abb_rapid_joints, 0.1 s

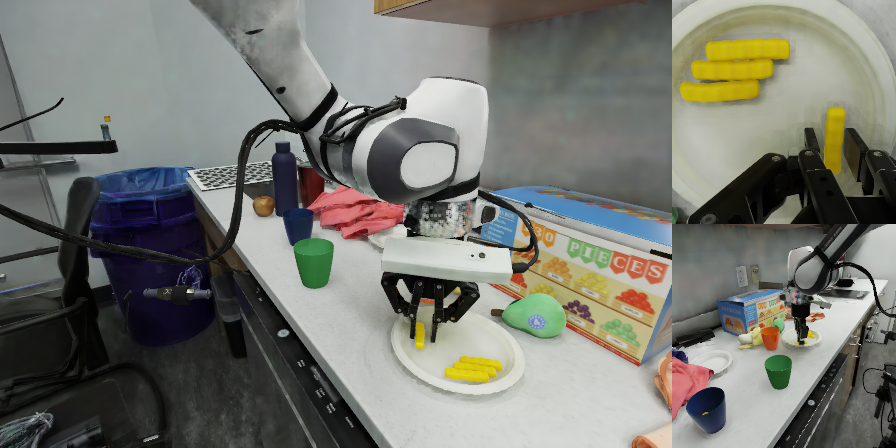R joints -12 17 -1 -123 1 139 -46, 553 -122 18, -1 1 -100, -54 84 2, 25. Camera 178 -342 357, 63 69 -37, 73 -68 -1
MoveAbsJ [-12.1,16.7,-0.5,-122.6,1.1,138.6,-45.8], vmax, fine, tool0;
g_MoveTo 25.4;

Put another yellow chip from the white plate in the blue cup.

MoveAbsJ [-12.1,16.8,-0.5,-122.6,1.1,138.6,-45.8], vmax, fine, tool0;
g_MoveTo 25.3;
